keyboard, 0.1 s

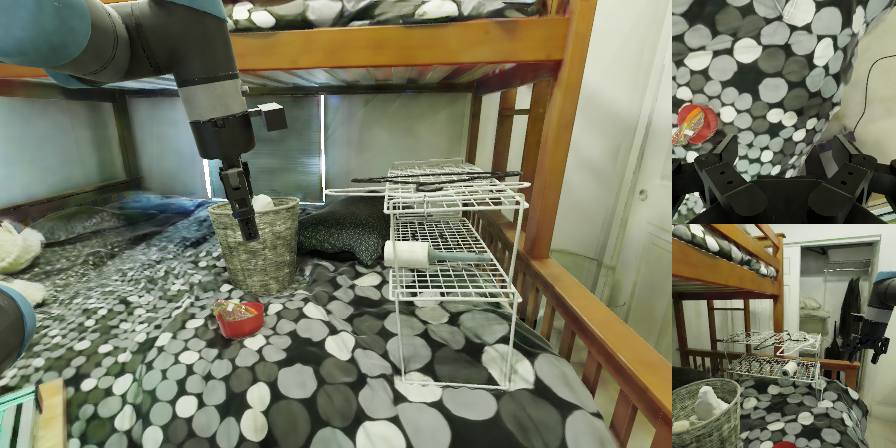R -128 152 477, 14 98 13, 28 9 -96, 85. Camera 514, 0 30 95, 100 0 0

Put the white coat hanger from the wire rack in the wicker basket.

> d15 r1 w12 i1 q5 l3
